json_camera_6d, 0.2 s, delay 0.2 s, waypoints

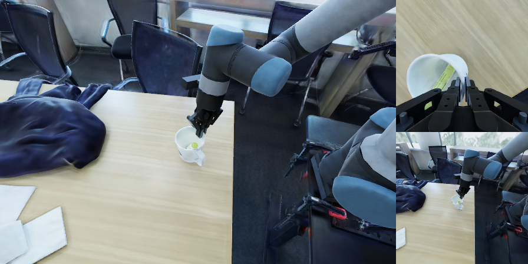R 10 -1 610, -18 74 65, 76 -32 57, 6. Camera 576, 1 -65 -76
{"arm": {"position": [0.010, -0.001, 0.610], "rotation": [-0.627, -0.595, 0.502, 0.758, -0.316, 0.571], "gripper": 0.006}}

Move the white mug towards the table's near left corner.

{"arm": {"position": [-0.040, 0.134, 0.507], "rotation": [-0.930, -0.283, 0.235, 0.357, -0.540, 0.762], "gripper": 0.000}}
